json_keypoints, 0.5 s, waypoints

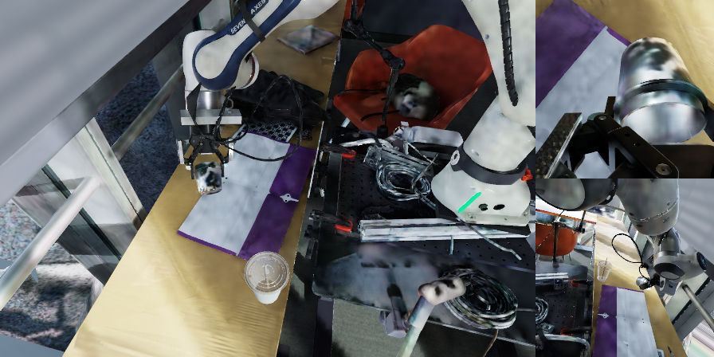R 645 127 159, -12 52 -84, 86 48 17, 74. Camera 356 587 753, 17 -63 -76, -97 -26 0
{"arm": {"points": [659.4, 63.9, 260.3, 604.0, 104.0, 151.1, 685.3, 149.0, 167.0]}}

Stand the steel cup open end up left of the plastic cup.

{"arm": {"points": [640.2, 261.6, 297.1, 641.1, 262.1, 174.1, 668.0, 307.2, 186.3]}}
